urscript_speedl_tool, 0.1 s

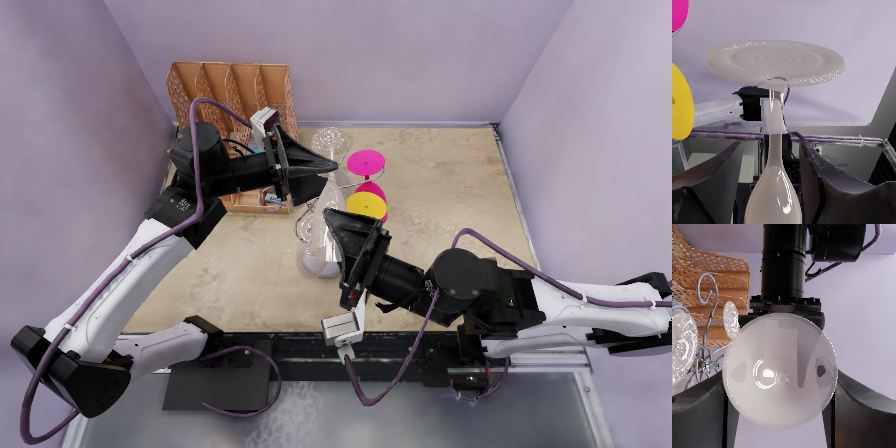R -8 417 224, -90 3 43, -2 -100 1, 51. L -10 423 328, 96 3 28, 1 -100 6, 40. Camera 856, 0 87 48, 100 0 0

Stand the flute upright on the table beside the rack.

speedl(in_tool([-0.067, 0.016, -0.021, -0.04, -0.09, 0.20]), a=5) # right
rq_move(145) # right
speedl(in_tool([0.006, -0.003, -0.069, 0.00, 0.00, 0.00]), a=5) # left
rq_move(140) # left
